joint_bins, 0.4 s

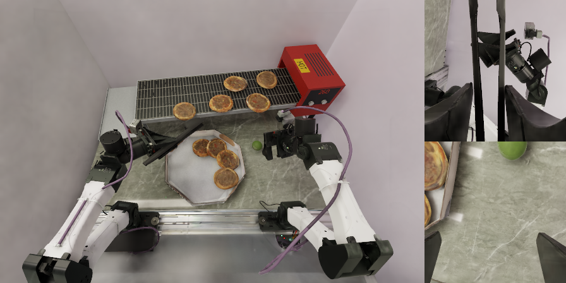R joints 3 55 54 -49 -12 -8, 240 -256 198, 61 25 -75, 30 -95 -7, 85. L joints -8 43 32 -3 44 -85, 223 129 278, 59 -78 -18, 18 -9 98, 30. Camera -121 -3 856, 51 -1 -86, -1 -100 1

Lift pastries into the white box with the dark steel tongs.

128 128 128 128 128 128 255 132 129 114 143 128 128 108
